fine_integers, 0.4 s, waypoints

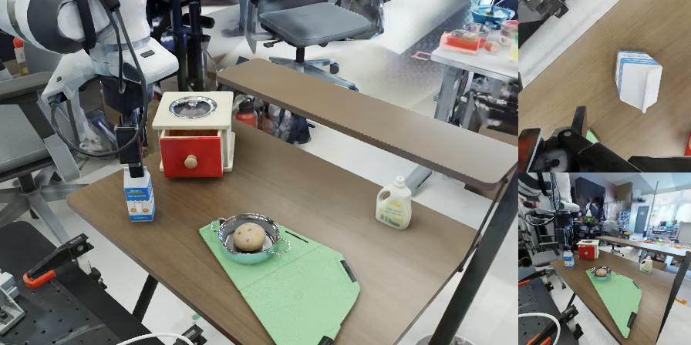R 481 163 122, 1 1 -100, 62 78 2, 88. Camera 132 -454 568, 59 58 -57, 70 -72 0
48104,16292,12212,10386,29621,247,8842

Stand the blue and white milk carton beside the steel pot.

47651,17647,11765,10546,29554,23,8900
